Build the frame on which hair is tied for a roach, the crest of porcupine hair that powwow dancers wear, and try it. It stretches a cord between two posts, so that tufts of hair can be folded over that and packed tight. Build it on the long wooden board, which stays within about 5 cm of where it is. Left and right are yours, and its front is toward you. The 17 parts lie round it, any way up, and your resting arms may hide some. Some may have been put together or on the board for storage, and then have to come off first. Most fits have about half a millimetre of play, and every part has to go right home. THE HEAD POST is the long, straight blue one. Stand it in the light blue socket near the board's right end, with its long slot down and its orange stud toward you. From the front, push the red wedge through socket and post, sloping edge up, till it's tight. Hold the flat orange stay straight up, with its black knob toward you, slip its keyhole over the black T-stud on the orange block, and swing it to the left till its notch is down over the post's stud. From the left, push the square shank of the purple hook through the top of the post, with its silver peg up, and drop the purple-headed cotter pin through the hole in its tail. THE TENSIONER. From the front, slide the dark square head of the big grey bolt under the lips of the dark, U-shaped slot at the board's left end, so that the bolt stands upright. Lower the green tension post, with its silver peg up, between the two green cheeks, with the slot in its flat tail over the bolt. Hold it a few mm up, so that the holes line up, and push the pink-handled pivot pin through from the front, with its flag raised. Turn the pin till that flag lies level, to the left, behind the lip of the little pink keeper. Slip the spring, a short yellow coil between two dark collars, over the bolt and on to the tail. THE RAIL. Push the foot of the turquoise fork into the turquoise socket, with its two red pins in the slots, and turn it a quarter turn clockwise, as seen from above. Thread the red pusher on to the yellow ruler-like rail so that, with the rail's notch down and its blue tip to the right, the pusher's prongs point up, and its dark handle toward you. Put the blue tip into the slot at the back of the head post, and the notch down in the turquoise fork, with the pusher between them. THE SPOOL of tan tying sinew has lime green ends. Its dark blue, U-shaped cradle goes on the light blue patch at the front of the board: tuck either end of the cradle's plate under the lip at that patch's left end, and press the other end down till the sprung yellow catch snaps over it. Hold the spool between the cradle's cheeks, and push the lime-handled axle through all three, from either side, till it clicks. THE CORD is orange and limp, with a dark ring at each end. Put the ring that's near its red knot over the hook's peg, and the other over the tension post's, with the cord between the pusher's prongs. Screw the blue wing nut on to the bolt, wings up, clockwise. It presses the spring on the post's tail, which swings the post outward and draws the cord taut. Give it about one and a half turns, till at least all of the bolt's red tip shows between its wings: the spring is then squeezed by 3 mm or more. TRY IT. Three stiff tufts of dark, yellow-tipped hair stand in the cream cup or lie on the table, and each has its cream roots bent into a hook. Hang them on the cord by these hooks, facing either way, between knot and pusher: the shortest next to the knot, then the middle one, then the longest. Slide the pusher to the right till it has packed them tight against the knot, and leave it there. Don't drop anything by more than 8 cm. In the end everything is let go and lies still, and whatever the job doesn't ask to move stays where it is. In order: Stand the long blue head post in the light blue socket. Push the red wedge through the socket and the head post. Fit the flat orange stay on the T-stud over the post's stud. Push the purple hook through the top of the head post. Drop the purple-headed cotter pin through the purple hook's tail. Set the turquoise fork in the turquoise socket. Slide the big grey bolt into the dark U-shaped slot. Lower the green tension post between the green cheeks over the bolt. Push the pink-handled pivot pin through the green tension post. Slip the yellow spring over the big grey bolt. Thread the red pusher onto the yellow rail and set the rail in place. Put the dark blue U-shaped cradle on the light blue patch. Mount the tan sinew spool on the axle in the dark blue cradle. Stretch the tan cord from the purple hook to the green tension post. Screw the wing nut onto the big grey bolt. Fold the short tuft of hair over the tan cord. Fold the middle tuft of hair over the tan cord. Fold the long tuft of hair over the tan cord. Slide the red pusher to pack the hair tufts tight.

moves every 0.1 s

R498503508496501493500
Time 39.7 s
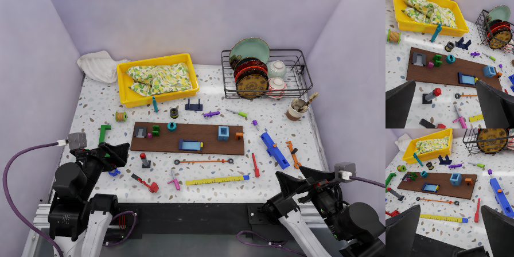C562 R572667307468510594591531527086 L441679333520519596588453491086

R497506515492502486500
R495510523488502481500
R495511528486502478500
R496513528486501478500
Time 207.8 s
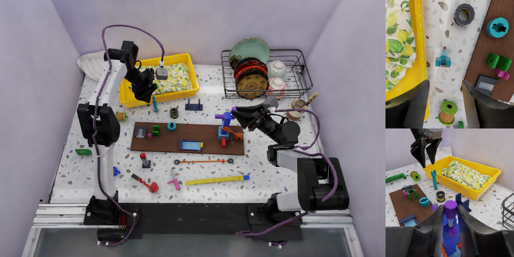C562 R540686371422481560561502579017 L457710404548587511523500403046

hold
hold
hold
hold
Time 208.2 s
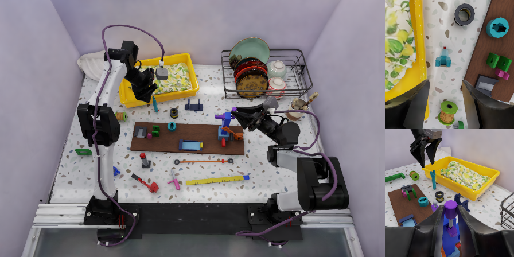C562 R540686371422481560561500579017 L457710404548587511523499403046

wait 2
R499502500
R499503500500499501490
R499506500
R499507500
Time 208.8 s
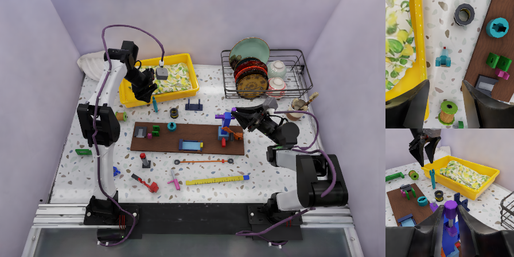C562 R540687371422480560561500579017 L457710404548587511523499403046

R499503499
hold
hold
hold
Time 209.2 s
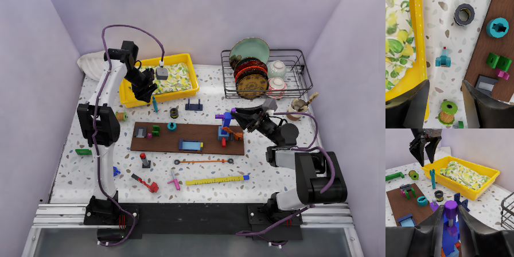C562 R540688371422480560561499579017 L457710404548587511523499403046

R501502500
R502503501500500500490
R502505501
R503507501
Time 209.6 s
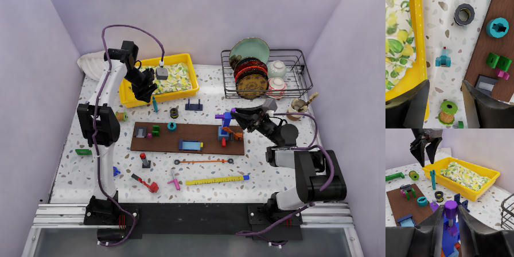C562 R540688371422479559561499580017 L457710404548587511523499403046

R503509501
R503511501
R503512502496501500490
R503509501
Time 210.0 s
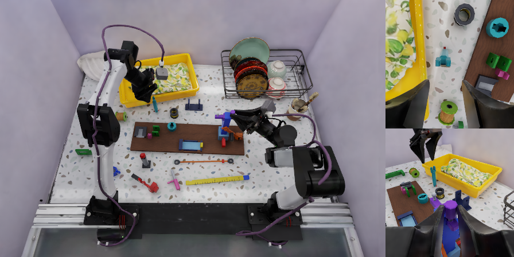C562 R540691371422480559560500580017 L457710404548587511523499403046

R503504501
R503502501
R503501501
R503502501
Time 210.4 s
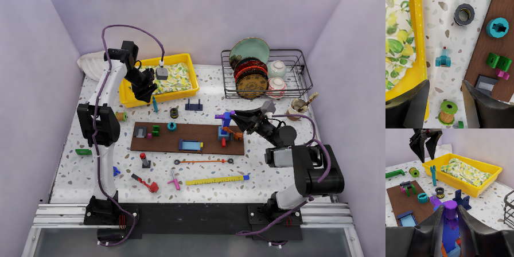C562 R540692371422480559560500580017 L457710404548587511523499403046

R503502501
R502501501
R501501501
R501502501
hold
R501501501
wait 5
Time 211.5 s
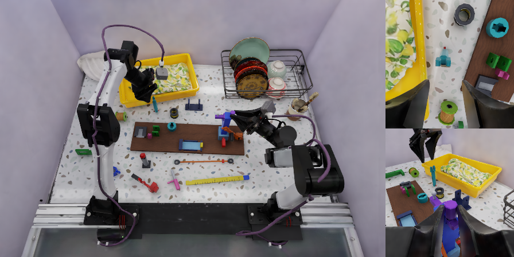C562 R540692371422480559560500580017 L457710404548587511523500403046

R500501501499500500516
R500501501499500500516
R500501501499500500514
hold
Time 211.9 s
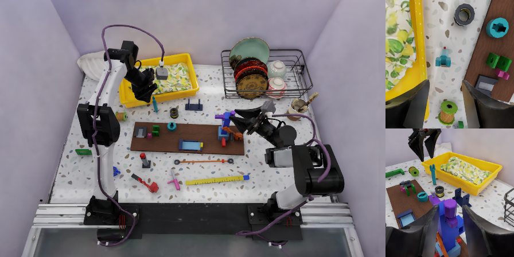C562 R540693371422481560561502579032 L457710404548587511523500403046

hold
R500498500
R500497500
R500495500498500500500
R500492500495500500500
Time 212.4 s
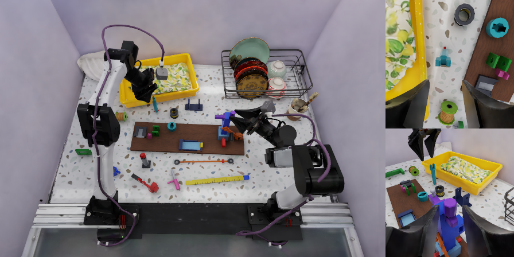C562 R540693371422482560561503579032 L457710404549587511523500403046

R500472499499500500500
R501449498505500500500
R501454499506500500500
R501472500504500500500
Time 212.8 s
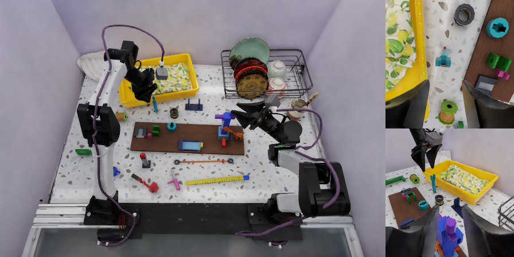C562 R540680371422479559561498579032 L457710404549587511523500403046

R500496501
R499505502496500500500
R499502501
hold
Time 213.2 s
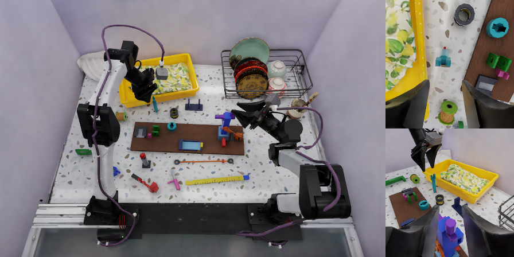C562 R540681371422480560561500579032 L457710404549587511523500403046

hold
R499497500
R500496500
R500496500
R500496500
R499496499
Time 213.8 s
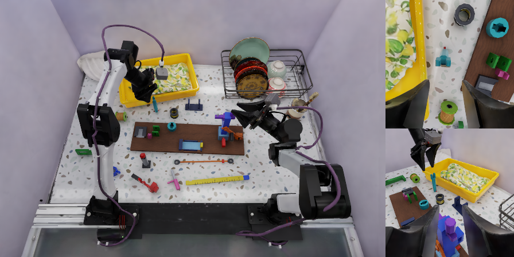C562 R540682371423481560561501579032 L457710404549587511523500403046

R500496499
R500497499
R500497499
R500497499 L504507505502500500500
R500497499 L508512509503500501500
L509514510503500501500
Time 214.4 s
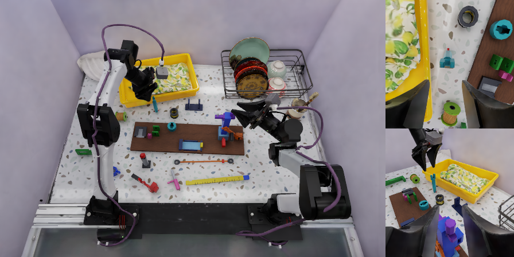C562 R540681371423481560561501579032 L457710405549586513523502403046

L509519506
L508523502
L506526500497499502500
L503523499497499502500
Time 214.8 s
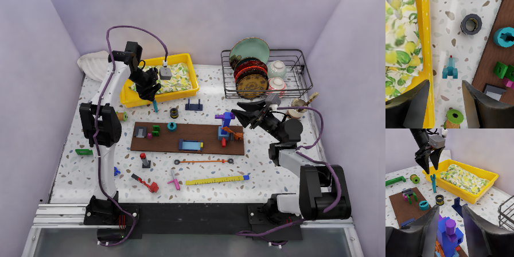C562 R540681371423480560561501579032 L460712407550585515523504403046

L502521498497499503500
L502522497496500503500
L502523495495500503500
L502525494495500503500
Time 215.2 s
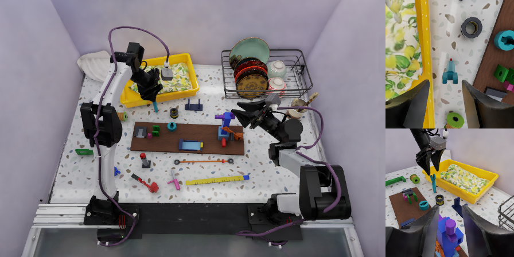C562 R540681371423480560561501579032 L462713408550585515522505403046

L500525494495500503500
L499525494495499503500
L498520495495499503500
L498518496496499503500
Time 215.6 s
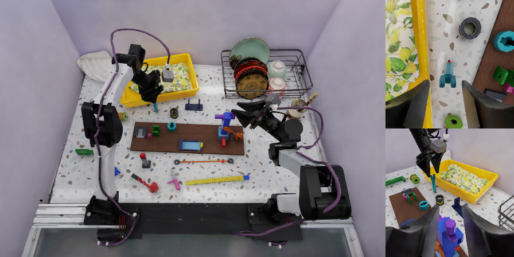C562 R540681371423480560561501579032 L462715407550586514522503403046

L498517496496499503500
L498517496496500503500
L497516496496500503500
L497514497497500503500
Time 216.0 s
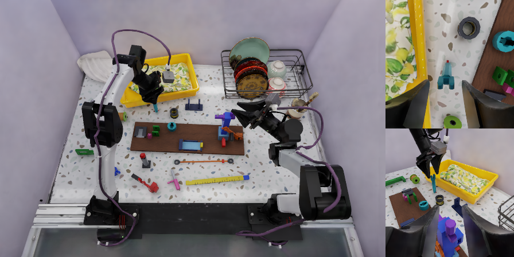C562 R541681371423480560561500579032 L463717406549586513522502403046

L497512498497500502500
L498511499
L499508500
L499507500
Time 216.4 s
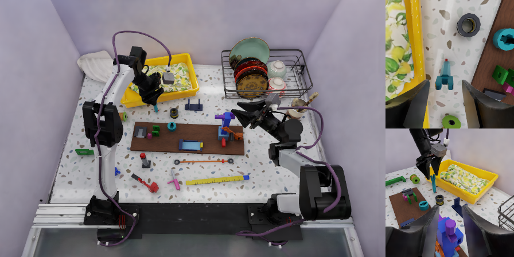C562 R541681371423480560561500579032 L462718406548587512522501403046

L500505500
hold
hold
hold
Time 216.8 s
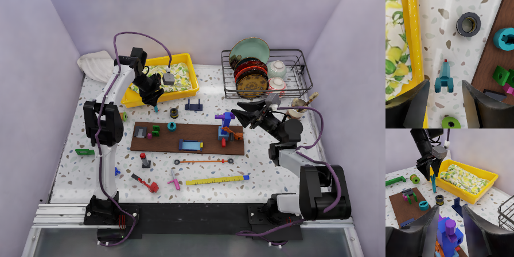C562 R541681371423480560561500579032 L462720406548587511522500403046

L500498500
L500498500
L500498500
L500498500
L500498500
L500498500
hold
L500498500501500500463
L500498500501500500463
L500498500501500500473
